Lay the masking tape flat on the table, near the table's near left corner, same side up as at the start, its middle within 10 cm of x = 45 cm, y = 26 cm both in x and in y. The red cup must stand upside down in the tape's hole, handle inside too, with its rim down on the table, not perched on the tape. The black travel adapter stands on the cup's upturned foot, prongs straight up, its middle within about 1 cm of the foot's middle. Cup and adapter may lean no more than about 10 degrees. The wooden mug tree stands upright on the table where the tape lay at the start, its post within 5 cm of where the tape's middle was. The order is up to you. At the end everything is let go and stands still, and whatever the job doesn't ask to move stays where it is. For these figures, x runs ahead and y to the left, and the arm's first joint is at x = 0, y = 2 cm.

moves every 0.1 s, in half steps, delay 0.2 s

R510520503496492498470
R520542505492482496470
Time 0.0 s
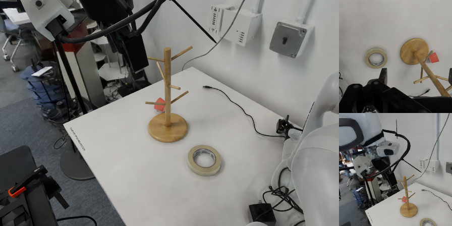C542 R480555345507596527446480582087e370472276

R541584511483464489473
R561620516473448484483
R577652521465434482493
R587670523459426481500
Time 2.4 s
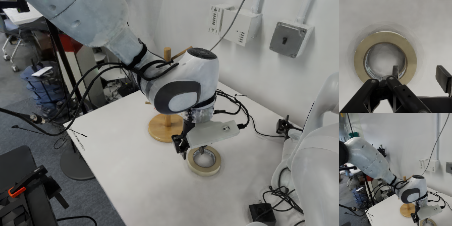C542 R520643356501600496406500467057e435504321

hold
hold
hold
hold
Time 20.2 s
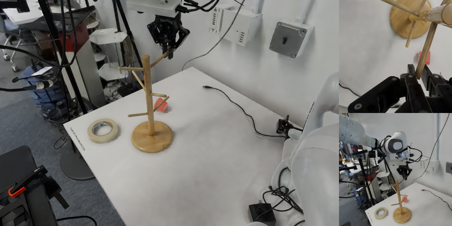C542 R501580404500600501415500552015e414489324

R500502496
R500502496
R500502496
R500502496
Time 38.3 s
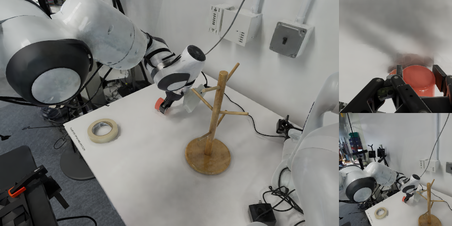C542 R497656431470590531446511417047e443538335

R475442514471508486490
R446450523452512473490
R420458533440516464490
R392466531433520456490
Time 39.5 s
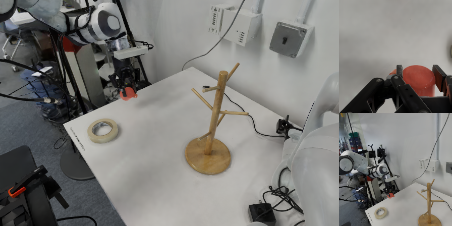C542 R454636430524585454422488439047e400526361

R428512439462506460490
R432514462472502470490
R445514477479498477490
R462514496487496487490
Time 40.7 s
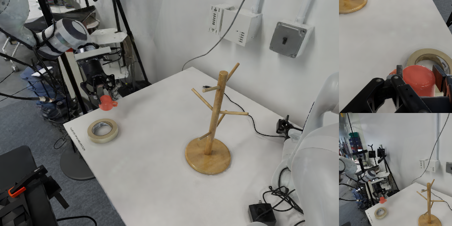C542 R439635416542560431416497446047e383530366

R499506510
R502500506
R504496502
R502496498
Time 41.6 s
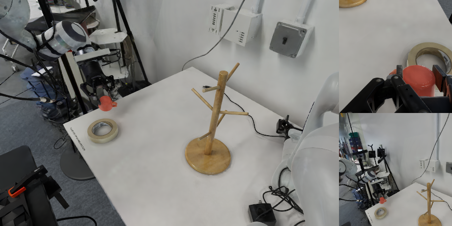C542 R438636418542560432416497445047e383532366

R498498496
R496498496
R496498498
R491498481492500496490
R484498467485502489490
R481500451477502483490
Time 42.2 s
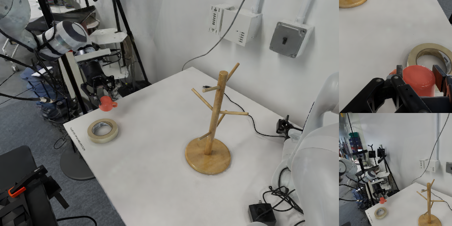C542 R439636417542559431416496445047e383533367

R480504443471502476490
R484510439470502472490
R490514437470500468490
R499514444472500470490
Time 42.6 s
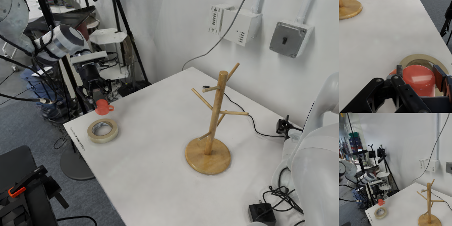C542 R435636407545544422415494448047e380536367

R505514450476500472490
R510512461481500477490
R514512469487500481490
R513512481491500485490
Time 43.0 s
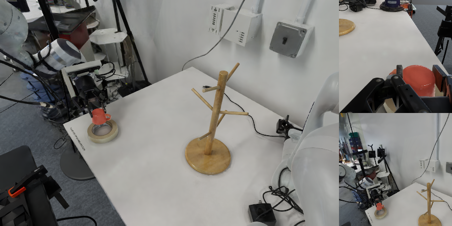C542 R435638398548529417414495448047e378542368

R513512487495500488490
R508514495497498490490
R506518500501498490490
R504520504501498490490
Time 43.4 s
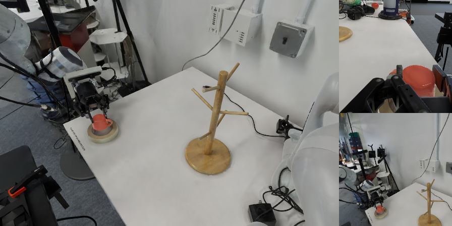C542 R436640395548525416414495449047e377544369

R503524508502498492490
R503526510502498492490
R503528510502498492490
R503524510502498492490
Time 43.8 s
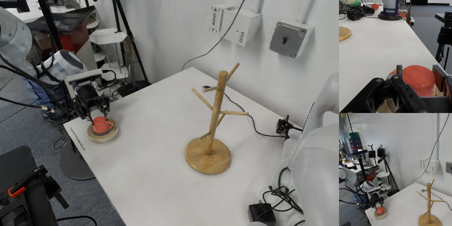C542 R436642395549524416414495449047e377546369

R503518510502500494490
R503512510504500494490
R503508510504500494490
R503506510504500494490
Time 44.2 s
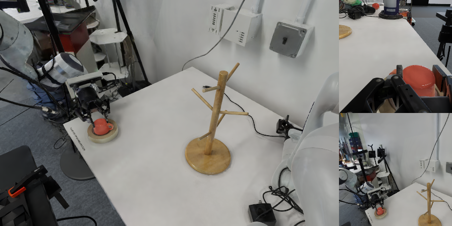C542 R436644395549523416414496448047e377549369

R503506508504500494490
R502506506
R500506504
R498504502
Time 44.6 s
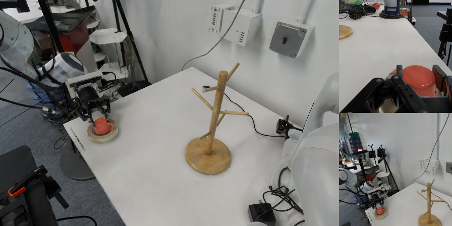C542 R437644396550524417414498448047e377549369

R498504502
hold
hold
hold
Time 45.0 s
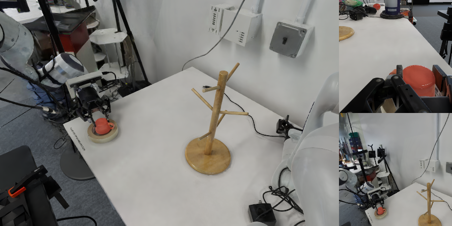C542 R437644396550523417415499448047e377550369

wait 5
R490502499
R484504499
R478506499
R478508499
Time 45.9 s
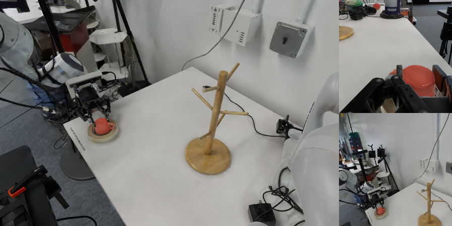C542 R436645396550524417414499448047e377550369

R484514499
R490516499
R496520500
R498522500
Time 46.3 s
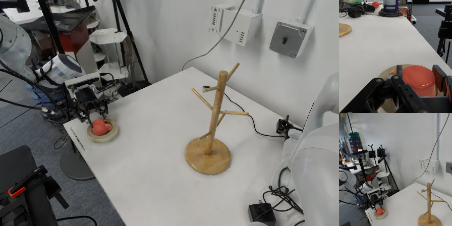C542 R433647396550524417415498448047e376552369

R498516500
R500508500
R500504500
R500504500
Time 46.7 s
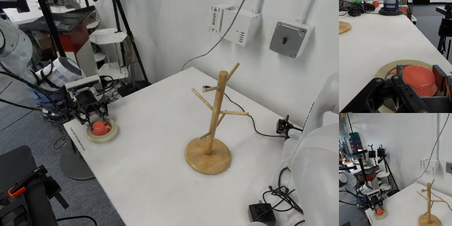C542 R433649396551523417415499448047e376554369

R500504500500502500521
R500504500500502500521
R500504500500502500521
R502500498500500500514
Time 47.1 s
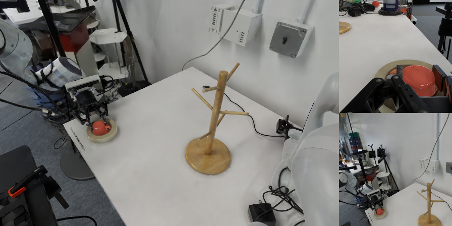C542 R433650396550524417415499448054e376554369

R502494498498500500505
R500490500
R500490500
R500490500
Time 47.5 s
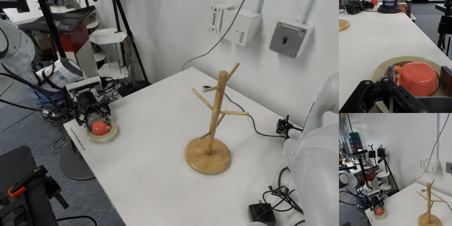C542 R433651396550524417414499449068e377555369

R500490498
R500492500
R500492500
R502494500
R502494500
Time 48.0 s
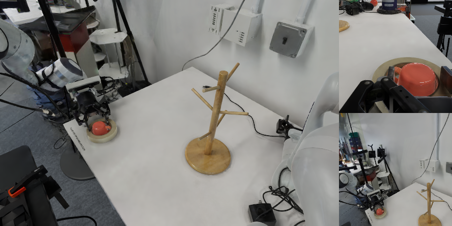C542 R433650396549523416414499449068e377555369

R502494500
R500496500
hold
hold
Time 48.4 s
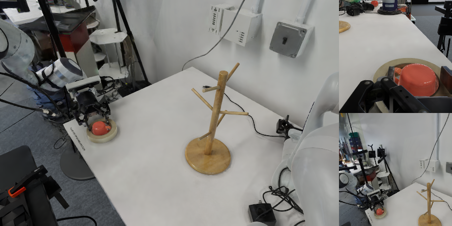C542 R433650396550523416414499449068e377555369

hold
hold
hold
hold
R496478506
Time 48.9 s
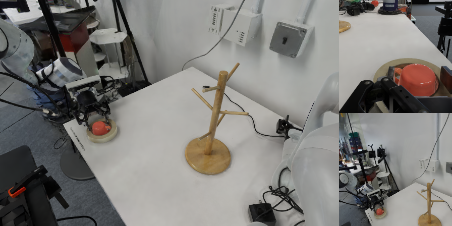C542 R433650396550523416414498448068e377555369

R489456515
R491434523504500496519
R492420526506500492519
R524420505517504479516
R555424481528508464507
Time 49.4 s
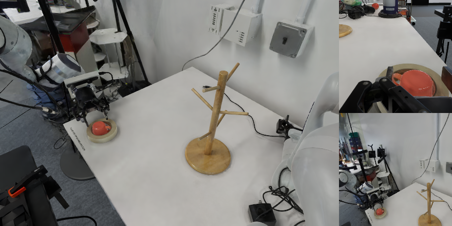C542 R432641400550523417414501448084e376549369

R591432448543512449500
R615442423554512439500
R624452400562514436500
R621456385566516434500
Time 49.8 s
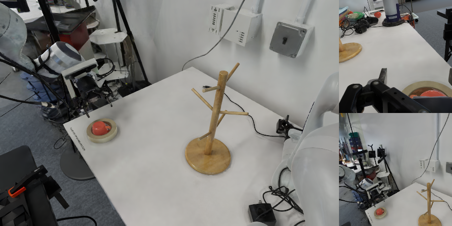C542 R446631395553526419416531455087e376535367

R614466375570518436500
R608472372574518436500
R604480370576518439500
R600486370578520441500
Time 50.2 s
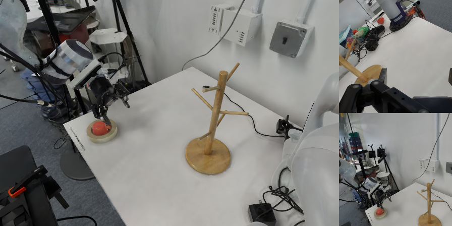C542 R464626380555532423427564474087e378521362

R600492372580522443500
R600496374582524443500
R602502378582528445500
R602504380583530447500
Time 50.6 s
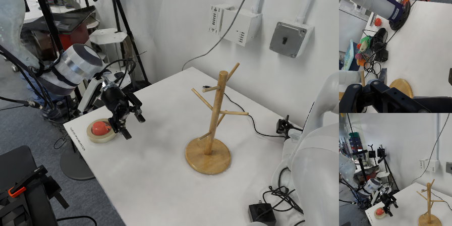C542 R481626359559541430450586508087e380509357

R603506386583532449500
R607508390583534451500
R611510397583536455500
R620512399581538455500
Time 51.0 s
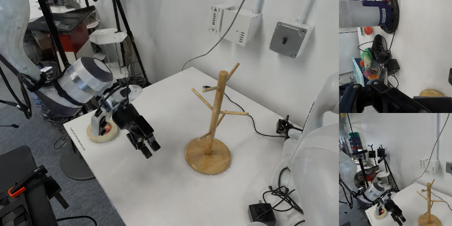C542 R494628338560552439475584547087e385505353

R630514404579542455500
R636516406575544455500
R641518417573546456500
R645520423571548458500
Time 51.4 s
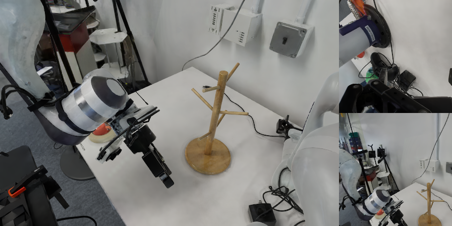C542 R508634318557566451507556583087e397510354

R648518433570550462500
R654516443568552464500
R651518459568556470500
R650518471568558474500
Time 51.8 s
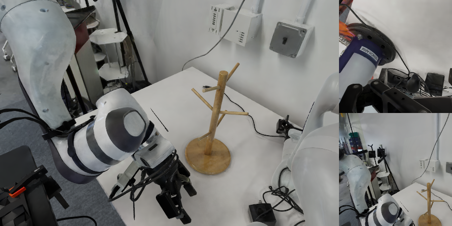C542 R519638305555573458534526590087e411516352

R647512489567564478500
R646502503567568480500
R641488521561574484500
R636480533557578488500
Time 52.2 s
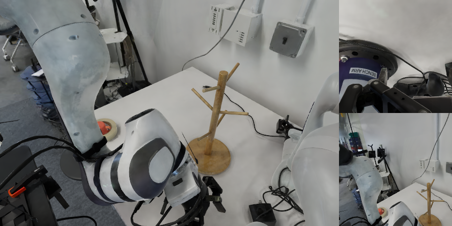C542 R534646299549580466563495578087e430516338

R625476550549576493500
R612480561540576497500
R596488566530568500500
R584496567524562501500
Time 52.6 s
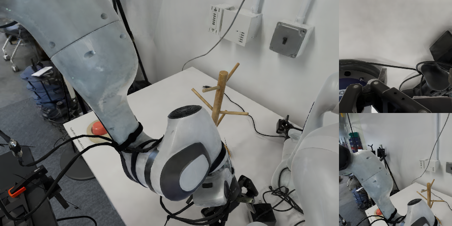C542 R550643305539588471587475542087e440512322

R571506557516548501500
R564516540512538501500
R553522519508526499500
R544524503504516498500
